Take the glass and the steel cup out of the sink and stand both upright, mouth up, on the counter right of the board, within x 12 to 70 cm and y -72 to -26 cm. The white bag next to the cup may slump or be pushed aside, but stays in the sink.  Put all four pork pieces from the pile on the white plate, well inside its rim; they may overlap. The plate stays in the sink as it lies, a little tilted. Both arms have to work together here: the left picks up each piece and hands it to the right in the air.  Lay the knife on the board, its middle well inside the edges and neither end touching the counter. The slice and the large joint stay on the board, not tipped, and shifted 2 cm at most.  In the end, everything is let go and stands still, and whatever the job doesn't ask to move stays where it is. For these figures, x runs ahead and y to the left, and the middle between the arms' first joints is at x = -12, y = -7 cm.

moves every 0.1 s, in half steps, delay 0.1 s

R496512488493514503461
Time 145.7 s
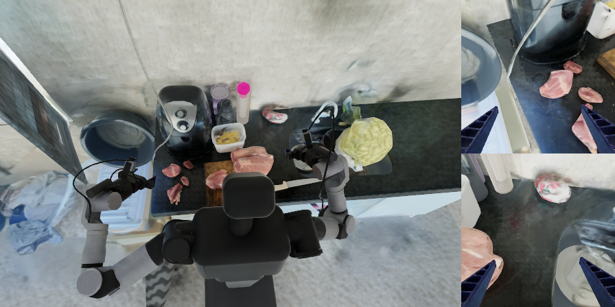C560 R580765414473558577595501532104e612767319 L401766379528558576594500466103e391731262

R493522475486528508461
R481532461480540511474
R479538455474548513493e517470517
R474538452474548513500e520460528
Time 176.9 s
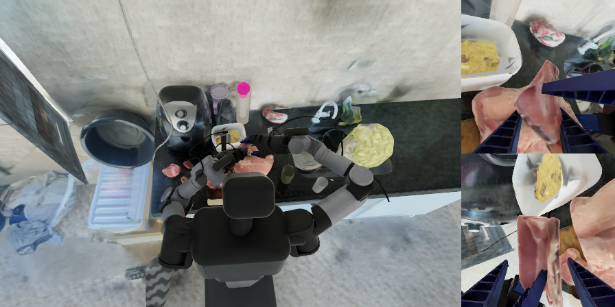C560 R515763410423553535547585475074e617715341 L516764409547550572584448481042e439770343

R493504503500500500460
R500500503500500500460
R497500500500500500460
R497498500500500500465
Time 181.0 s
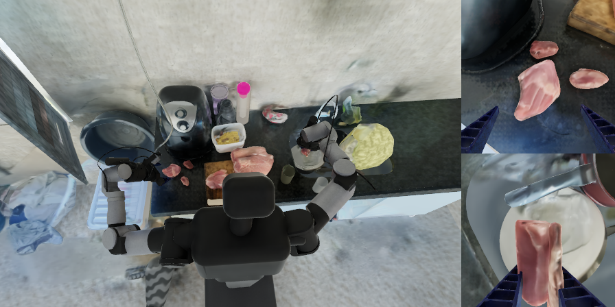C560 R608806432512594532593500463034e609722351 L416793393555572543562500422102e391756302

R507500499
R504500499
R504500499
R504500499
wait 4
R504530505 L508522507
R506560511 L515542516
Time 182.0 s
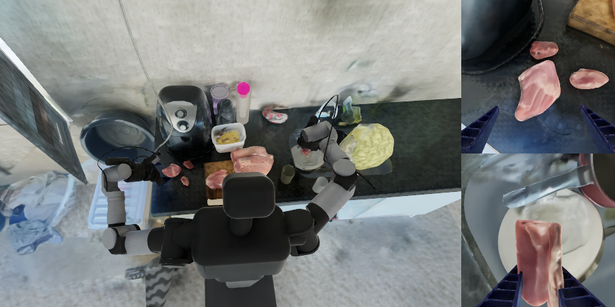C560 R609806433513594532593500463034e608723351 L416793393555572543562500421102e391756303

R505578509 L521548517
R507576512 L521540517
R507568512 L520530515
R506560511 L517522515
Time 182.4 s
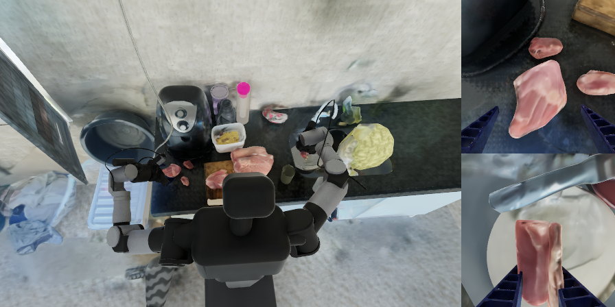C560 R610821435513594532593500464034e604731355 L419802397555572543562500421102e394760304

R505544506 L517518515
R501534502 L518518513
R498518501501502502519 L512512508500498500460
R494506499500500503519 L504504505500498500460
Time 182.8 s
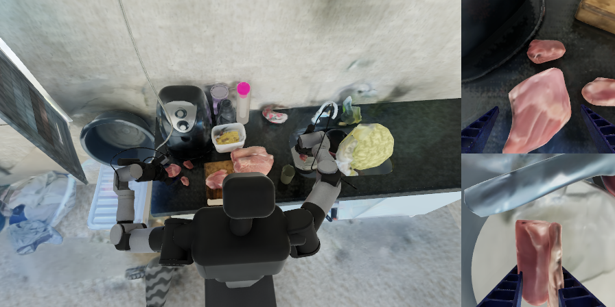C560 R611829436513594532593499463034e599737357 L422805399554572543562500421095e395762306

R496500501500500500517 L501500502500500500460
L500502500500500500460
L500502500500500500460
R496500501 L500502500500500500460
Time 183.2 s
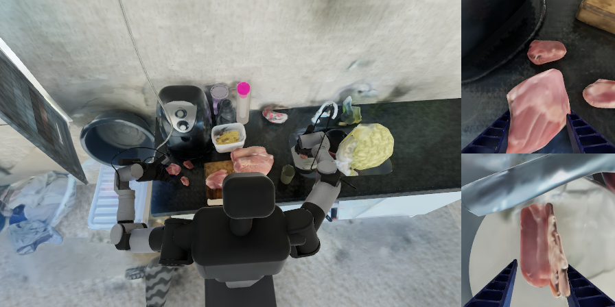C560 R611829436513594531593499463052e599737357 L423805399554572543562500421060e396762307

L500502500500500500460
L500500500500500500460
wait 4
R497470490 L488470489
R492440481 L477440475
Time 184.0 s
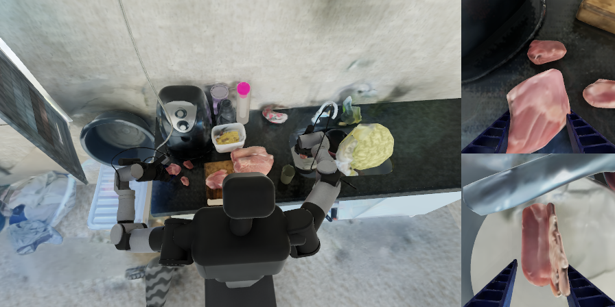C560 R610828436513594531593500463052e600736356 L423805399555572543562500421060e395762306

R491414479 L512422470496492495490
R483408475 L557424469490484488490
R484392477 L596436472489484486490
R482380481 L611448478490484488490
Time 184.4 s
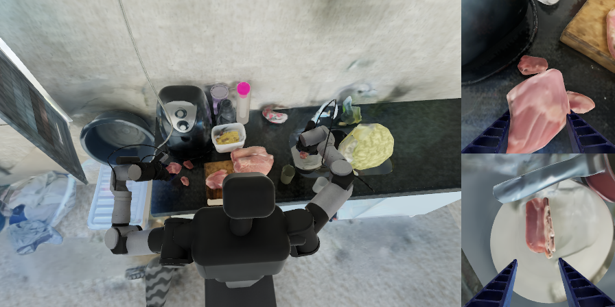C560 R608811431513594531593499462052e609725351 L429791393555571544568491428060e393759303

R464380480503498503540 L620456480490484488490
R448386477502498506540e517460476 L620456480489484486490
R423406472502494524529e522474470 L622454489490484485490
R406418473505494542511 L624456498490484485490
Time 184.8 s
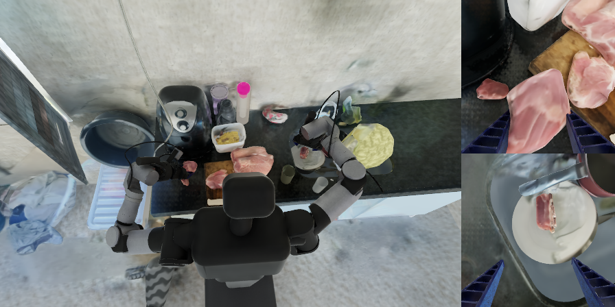C560 R599788426508595532593505464088e613715346 L452782390556569545577477441060e394759306

R404436467505496545500 L626458509490486485490
R395444469505494542500 L625460518492488486490e528488593
R393450466504494540500 L622464528491490489490e543486601
R393450466505494542500 L620466534491490489490
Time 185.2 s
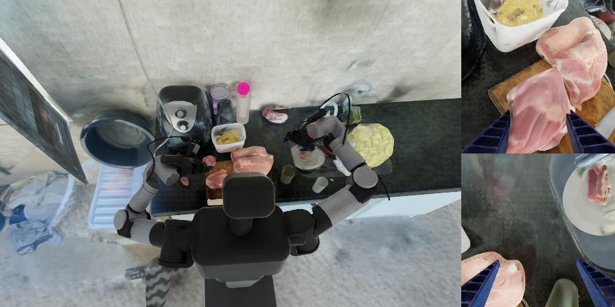C560 R577775419476591534588535468095e618711338 L477774393557567547581464453060e399758321

R393450466505494542500 L618468541491488489490
R396452466503494542500 L616470545491486489490
R394452464503494542500e515512480 L612470546491488489490
R396452466504496540500e513516482 L610470545491488489490
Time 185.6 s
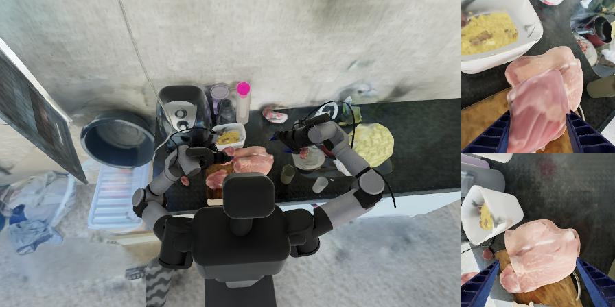C560 R554764412448578535573562473095e621710333 L501768402558565549581454465060e414757341

R396450466504496540500 L584476535492490491490
R398452466504494540500 L560484524495494494490
R425466473504496530500 L527492514497496497490
R449480482502496519500 L510496502
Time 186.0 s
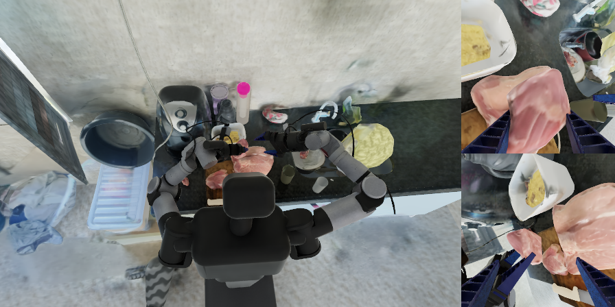C560 R533753406427558536553582477095e623713331 L516764408559564549580447472060e428755351

R477490490502498509500
R493498498
hold
hold
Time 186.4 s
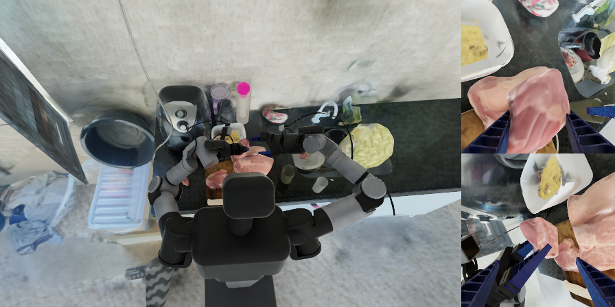C560 R528751404423553535548585478095e623715332 L517764408559564549580447472060e429754351

hold
R477520513
R452540526
R439546526
R441542529
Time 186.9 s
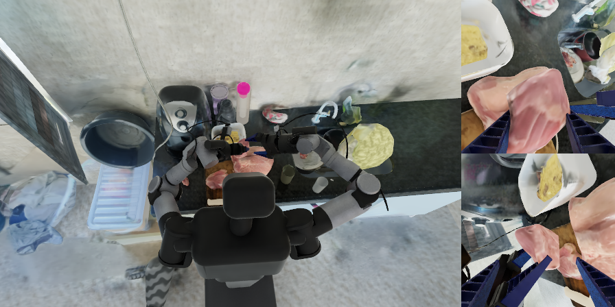C560 R521757407423553535548585478095e621718336 L517764408559564549580447472059e429754351

R453534525
R464526519
R483512511500500500460
R495504504500500500460
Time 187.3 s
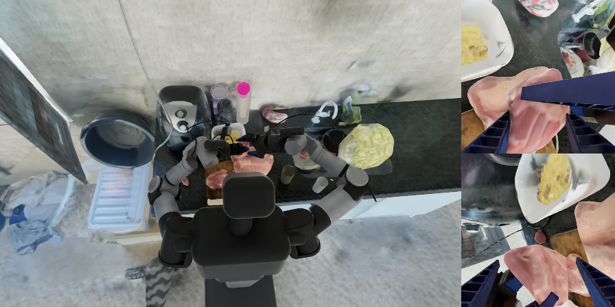C560 R512763412423553535548585478089e616723344 L517764408559564549580447472059e428754351

R501500504500500500460
R501500502500500500460
R501498502500500500460
R500498500500500500460
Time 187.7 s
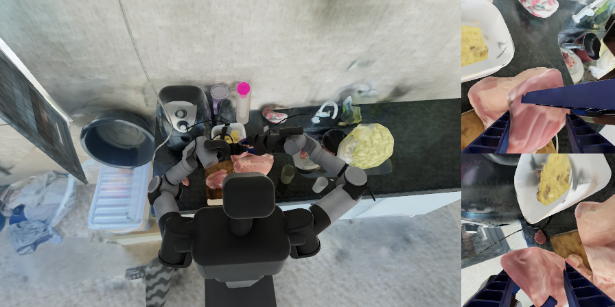C560 R512764412423553535548585478052e615723344 L517764409559564549580447473059e428754351

R500498500500500500460
R500498500500500500460
hold
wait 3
L500502500498500501528
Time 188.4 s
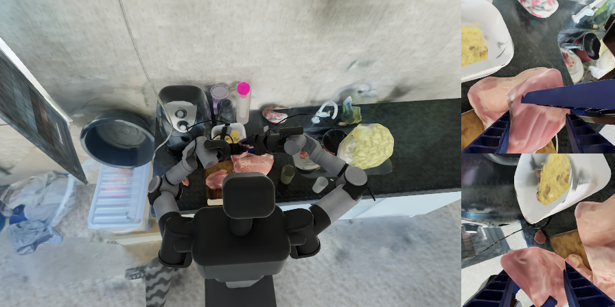C560 R512764412423553535548585478052e615723344 L517764409559564549580447472059e428754351

L500502500498500501528
L500502500500500500523
L500500500500500500505
hold
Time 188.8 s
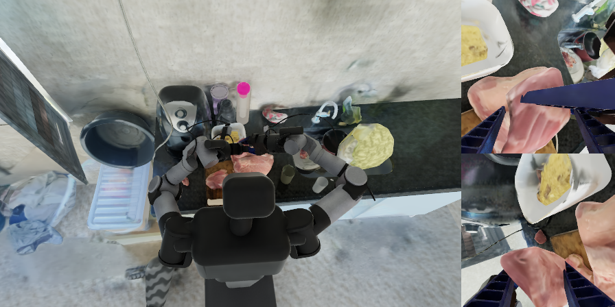C560 R512763412423553535548585478052e615723345 L517764408559564549580447472086e428754351

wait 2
R518500522 L479482486
R535498544 L459464471
R573502549505510481490 L431484478502482509484
R598508539508518463490 L415516486499466518484
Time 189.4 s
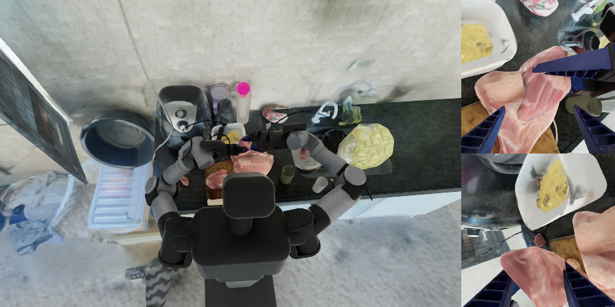C560 R520764418426557537552582477052e615721344 L509760405555566552583449477080e424752350

R613508529512520452490 L407544490498460522491
R619514520511520447490 L404554495497456525500
R622516518511520447490 L402562496496456527500e465472492
R623516516511518447490e507482484 L403560498497456525500e466464496
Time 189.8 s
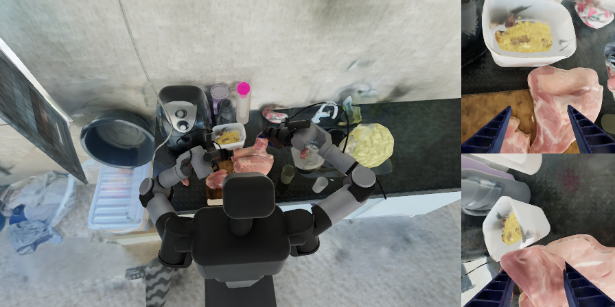C560 R542766424454573551573564474052e617713340 L491769404528573562592462503071e420751349

R627520514506514454490e507494487 L399558499498456527500
R627522514500510462490 L404560495497456528500
R632528512492508468490 L402560496497454528500
R634530510489504473490 L401560498496454527500
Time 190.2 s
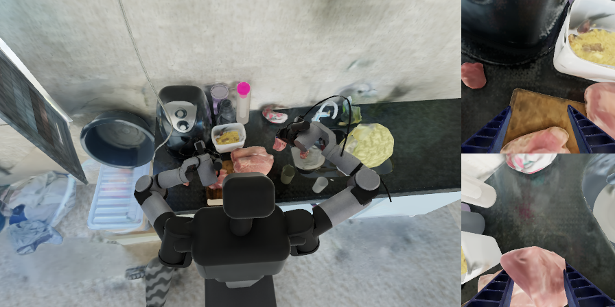C560 R568771426483582555587539469052e619710337 L471781403492577564591480535071e416746349

R636530509487504477490 L396556499497456528500
R636536506487504477490 L399554499497456528500
R635536505487504477490 L422540499498466522500
R636538503487504477490 L442528501500476516500
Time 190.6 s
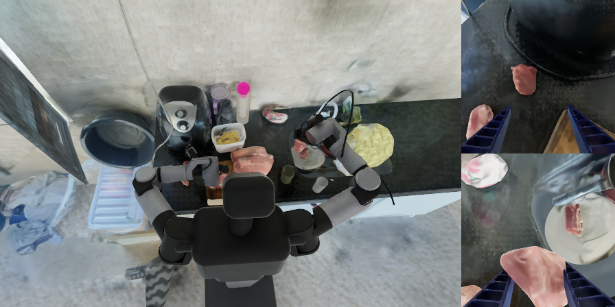C560 R595776428499588548592520466052e619711337 L452793403460574554578496563071e416735352

R630550506487504477490e494534518 L473514501501488507500
R623562506486504476490e487544528 L493504501
R590590507489502486490 Le503464507
R570608510496502495490 Le503456507
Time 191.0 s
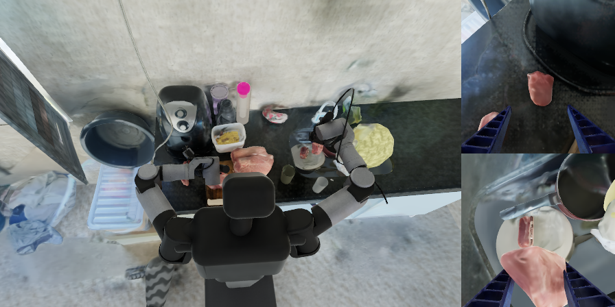C560 R620787430514590541593502464052e618717340 L447796403452572550573500569071e418733353

R545602505 L495494504
R527580502
R510540502
R507516497 Le503472503
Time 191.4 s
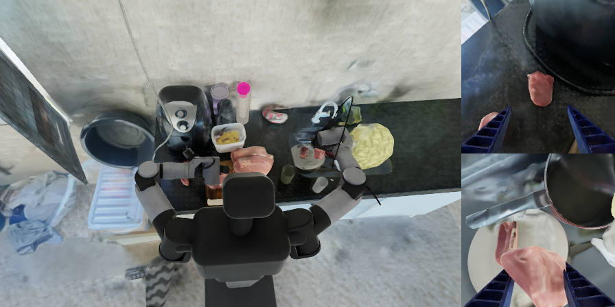C560 R627805432515591540593501463052e616725343 L446796403452571551573500569071e418729354

Le503474503
L497496503
hold
hold
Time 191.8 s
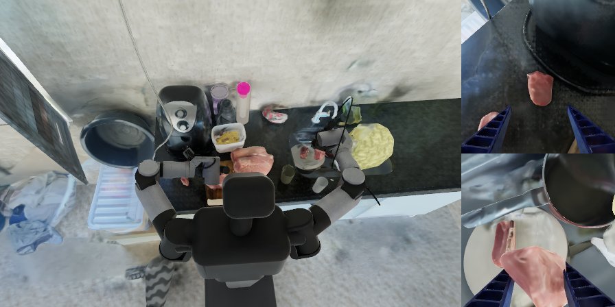C560 R628806431515591539593500463052e616726344 L446795403452572551573500569071e419726354

hold
hold
hold
hold
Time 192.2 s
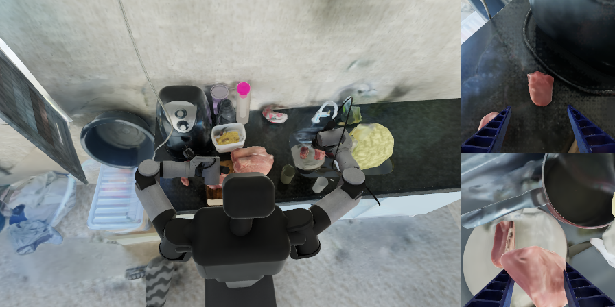C560 R628806432515591539593500463052e615726344 L446796403452572551573500569071e419726354

hold
R508528504497500500490 L492530509499500498495
R518556509496500501490 L483558521500500500495
R516568510 L475558520
R516562510 L481544515e501502502
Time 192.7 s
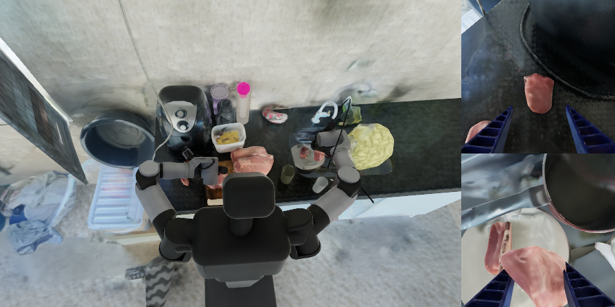C560 R630813433515591538593500464052e612730347 L444802406452572551573499569067e418728354

R508548507 L481532518e501494502
R506536501 L479524519
R502518499500502500520 L487512513500500500460
R499510496498502501520 L494504502498500501460
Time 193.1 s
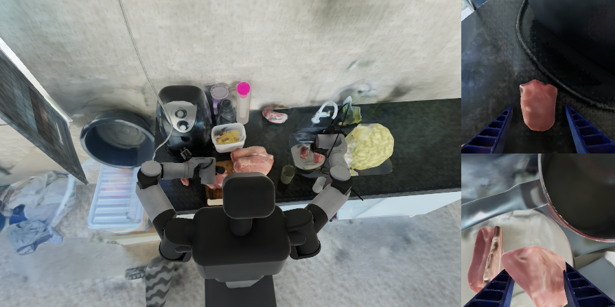C560 R631821435515591538593500463053e608736350 L441808409452572551573499569060e418729354

R497506497498500501517 L500502500498500501460
L500502500500500500467
L502502499500500500472
L502500499500500500472
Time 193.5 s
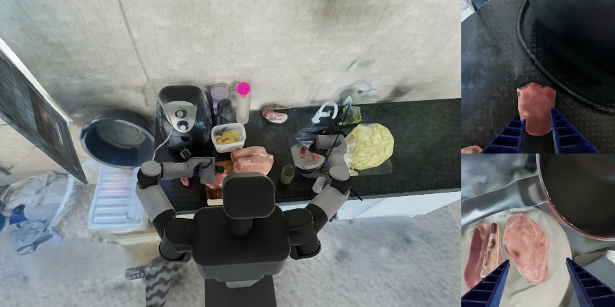C560 R631822434515591537593500463071e607737350 L440808410452572551572500569029e418729354

L500502500500500500472
hold
hold
hold
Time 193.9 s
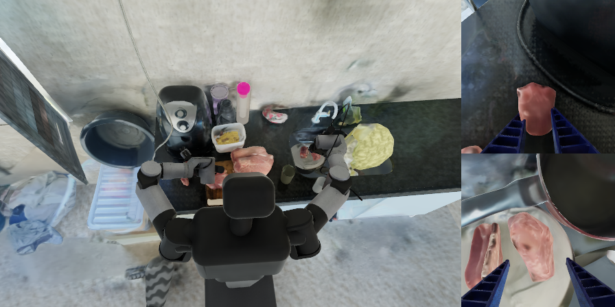C560 R631822434515592537593500463071e608736350 L440808410452572551572500569029e418729354

hold
R494468487 L516470485
R489436473 L531442472
R488410469 L563422483502516490490
R481404469 L582420490503530485490
R471386477 L600426499504540479490
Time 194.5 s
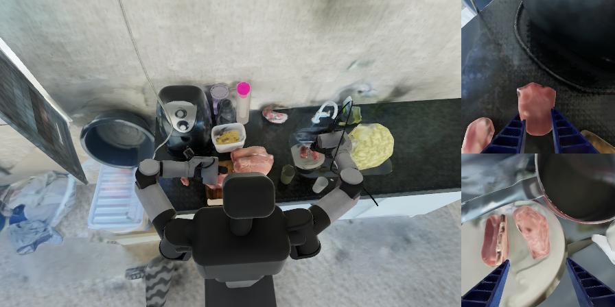C560 R629809429515592537593500462071e616727343 L449798405458574553577498564029e418724354

R460378476 L612436505504546473490e482458487
R427394476503494516484 L613440509506548472490
R403412475504492530484 L611440511506548475490
R391434472502494537491 L610440509504546473490
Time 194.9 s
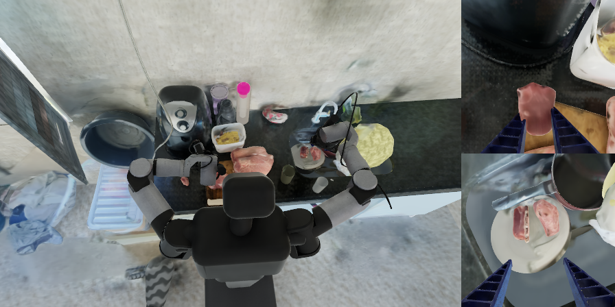C560 R617786424507592538593508464061e620716337 L472786406492577563592481535029e415717351

R382446474502494537500e512492477 L611438511506546472490e483506488
R379454471502492537500e511500478 L608438510506546472490e487516493
R378456470503492539500 L609444508503546472490
R381454473503494539500 L604442511504544473490
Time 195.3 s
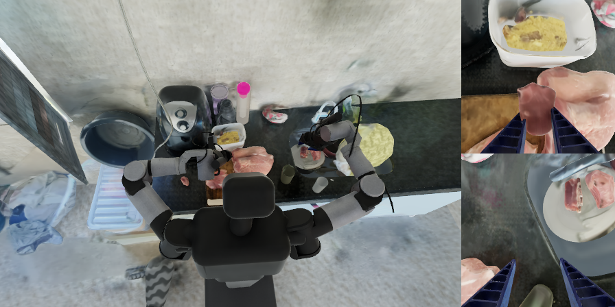C560 R592775418478590539588535469056e623713332 L496775407529573561593462501029e412717350

R379456471502494537500 L602444513504542473490
R381456470502494537500 L579456509502532480490
R381456470500494538500 L553468509502522486490e514522512
R381458470500494538500 L528482506502510493490e508520507
